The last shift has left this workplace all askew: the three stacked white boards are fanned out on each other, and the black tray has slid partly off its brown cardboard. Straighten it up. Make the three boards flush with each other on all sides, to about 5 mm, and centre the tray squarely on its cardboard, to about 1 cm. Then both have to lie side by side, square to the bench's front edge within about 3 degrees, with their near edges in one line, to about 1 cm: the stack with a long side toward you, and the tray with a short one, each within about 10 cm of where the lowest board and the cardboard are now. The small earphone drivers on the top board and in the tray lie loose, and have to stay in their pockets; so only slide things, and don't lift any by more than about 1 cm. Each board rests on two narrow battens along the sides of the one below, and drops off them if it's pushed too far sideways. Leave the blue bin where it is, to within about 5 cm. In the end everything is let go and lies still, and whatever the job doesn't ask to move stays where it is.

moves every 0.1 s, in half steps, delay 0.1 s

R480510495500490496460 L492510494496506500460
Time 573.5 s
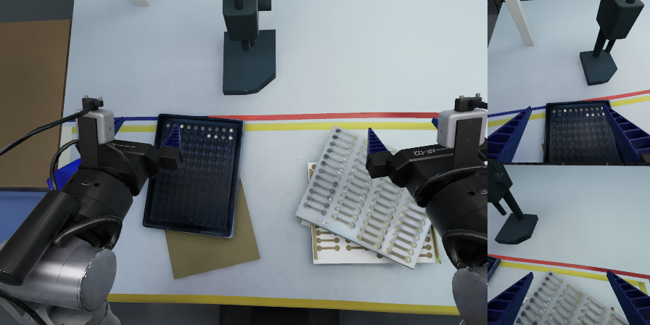C580 R550628281487559579599502515104e561622176 L441628285512558581599500485103e429623178

R461518490498478492460 L483520489492512500460
R445528487495470490460e552490495 L469532484488512503460e424482494
R439532485495468488460e564486499 L469536482486514501460e415476492
R461524488496480492460 L479526487490510503460
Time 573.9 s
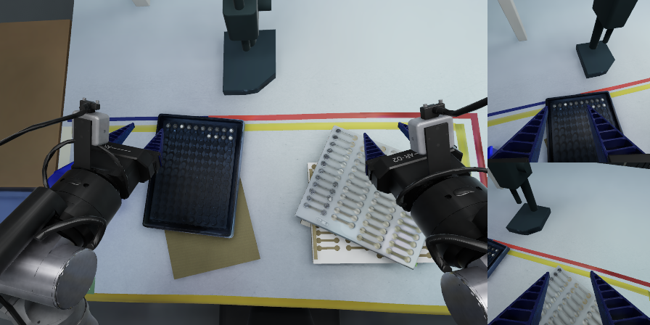C580 R541632279478561576595497531050e566621176 L439633283519563575597498476048e420621177

R459522490498480492460 L477524489490508503461
R443526489497470490475e533488512 L475532483488516501476
R459520490498478494493e535488512 L475522489492508500495
R463520490498480492500 L475522489490508501500
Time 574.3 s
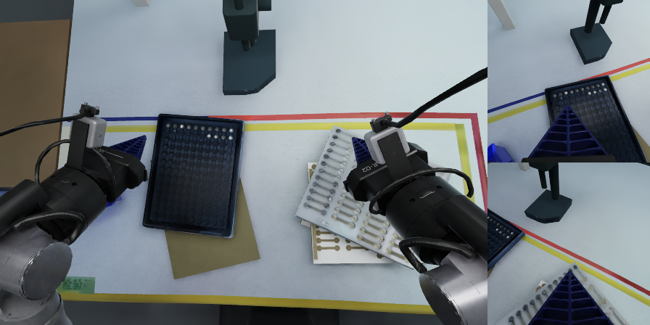C580 R532637277469565570588492547000e572619177 L435638280526568569595497467000e412618177

R443528487495470490500 L475530483486516501500
R459520490498480492500 L476522491492508502500
R464518492498480492500 L480522491492508500500
R445526487497470490500 L477530483488516501500
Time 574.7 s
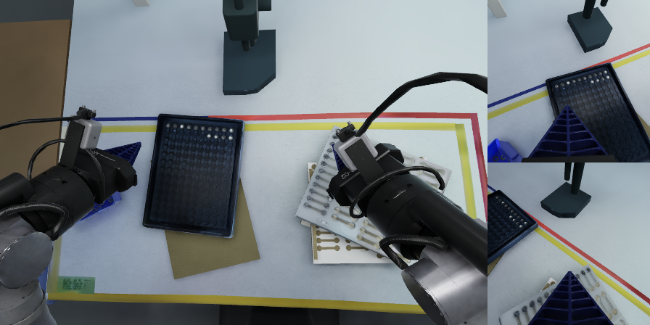C580 R523641275462568563578487561000e574618180 L431643278531573561591495460000e407616177

R462520492498480492500 L475522489490508503500
R459520490498480492500 L480520491490508501500
R445528487495470490500 L477528485488516501500
R461520488496480494500 L478520491492510500500
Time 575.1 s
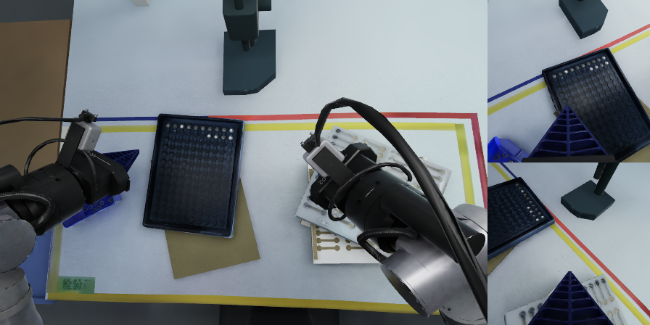C580 R513646272456572554565484575000e574617185 L427648275536577552587492451000e403613179

R465520490498480492500 L480520491492508500500
R447528487497470488500 L475528485488514501500
R461520490498480492500 L479522489490510501500
R459520490498480492500 L481522489490510501500
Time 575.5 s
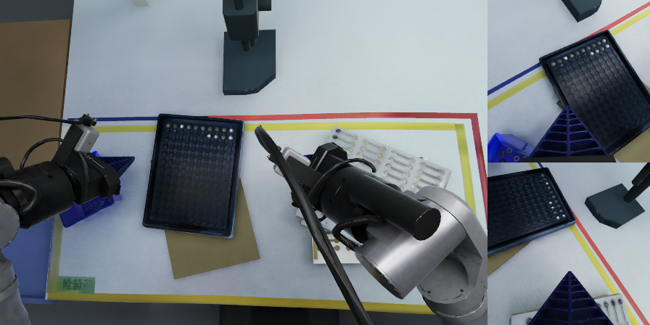C580 R504650270452576544550482585000e572616191 L423653272540581543583488445000e400610181

R445528485495470488500 L477528483488516501500
R461520488496480494500 L481520489492510500500
R463520490498480492500 L484522491490510501500
R447528487497470488500e482484547 L481532485488516501500
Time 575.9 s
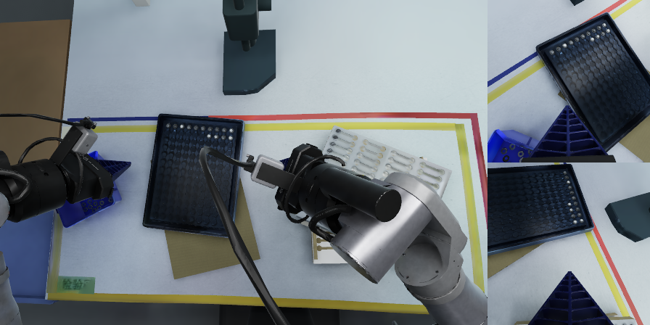C580 R496655268450579535534481592000e569615197 L419658270544583534578485439000e398608184

R459518490498480494500e490484537 L486524491492510500500
R466522494498480492500 L490528493490510501500
R455532488495472490500 L490534493488514501500
R463522490498480492500 L492524494490508501500e487482523
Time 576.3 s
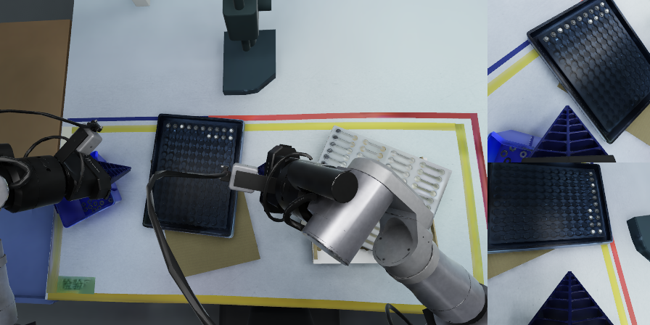C580 R487660266450583524515481597000e565612205 L416664268546586524571480433000e396606189

R482528495498484494500 L498522496492508500500e489482521
R486534497498482494500 L496526498492510500500
R492534496498486494500e497482526 L498524498492508500500
R492526496498486494500e499482526 L498516500494506500500
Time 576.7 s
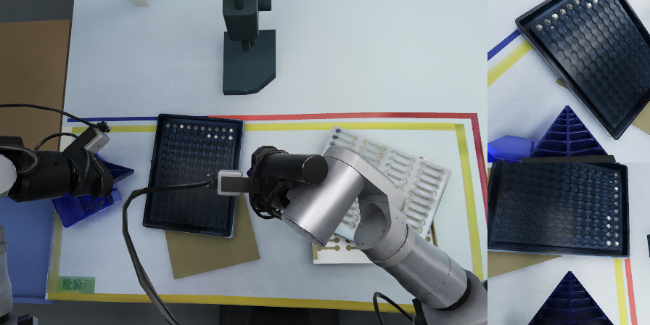C580 R482666264451586516501482598000e561610209 L416669267547587516567476429000e395603194

R498520500500490494500 L498512498496506500500
R496516500500494498500 L498510498
R498516498498494498500 L500510498496504500500e493486510
R500514498498494498500 L500508500e491484512
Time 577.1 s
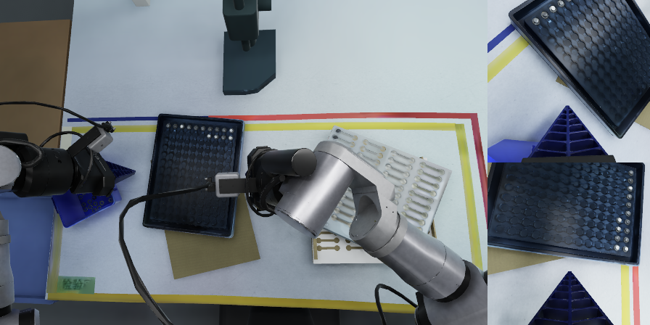C580 R481670264453587512494483598000e561608212 L416672267548587511564474428000e396602197

R498510500500494498500e505486516 L496508500498504502500
R498512500500494498500e507484518 L500508500
R502512502500494496500 L500506502498502500500
R502510500 L500506500
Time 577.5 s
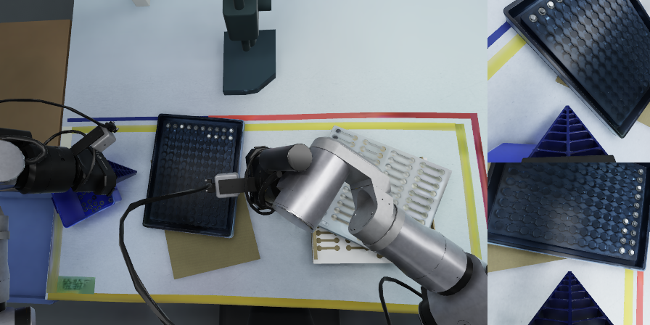C580 R481672264454588509489484598000e561606215 L415673267548587509563473427000e395600199

R500504498 L502504500
hold
hold
hold
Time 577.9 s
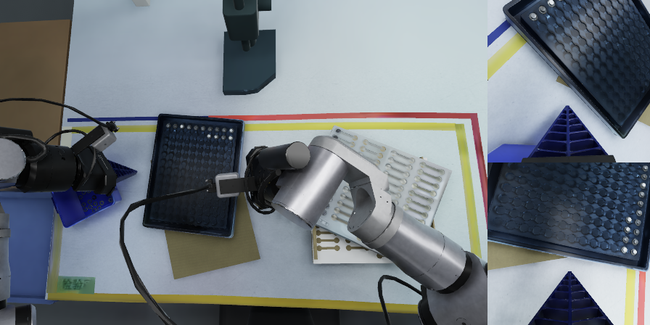C580 R481673264454589509488484598000e560606215 L415674267548587509563473427000e396600200

R484520501 L524522497500502502500
R472540503 L546540494502502502500
R476526501 L542528492
R484504501e493486516 L522508495
R488494499e505484518 L514498493
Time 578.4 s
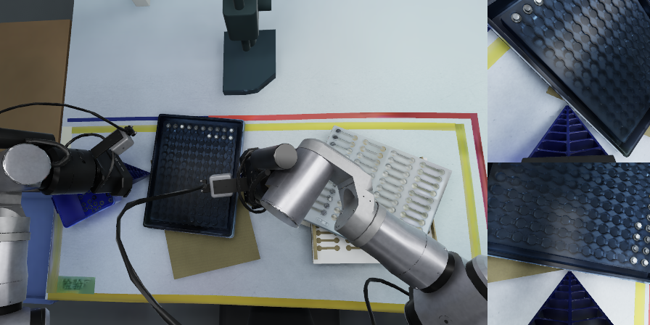C580 R478678264455589508488485598000e556606215 L421679266547588509562474426000e398603198

R492494494502496502500 L515500483502502498500
R493494484500492504500 L516500465504504498500e480502455
R495494478500490504500 L518498451506504500500e475504435
R495494476500490504500 L519500443506504502500
